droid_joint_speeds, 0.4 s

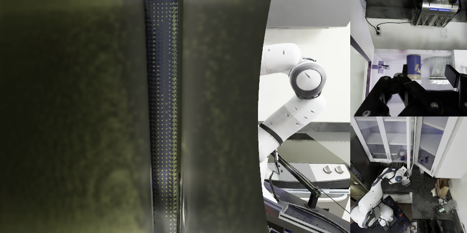R joints 19 -38 -1 -142 54 149 -67, 476 214 565, 58 64 -50, -74 67 0, 68. Camera -346 808 785, 69 -64 -34, -68 -74 0

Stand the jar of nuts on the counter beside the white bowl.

[0.10, 0.34, 0.03, 0.25, 0.12, 0.14, -0.06, 0.17]
